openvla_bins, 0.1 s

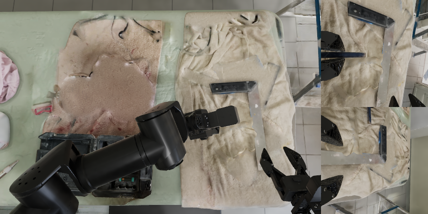R 371 138 745, -4 -64 77, 100 -8 -1, 62. L 189 56 779, 57 4 82, 18 97 -17, 12. Camera 853, -2 -17 -98

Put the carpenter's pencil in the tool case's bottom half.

128 128 128 128 128 128 171 128 128 128 128 128 128 0
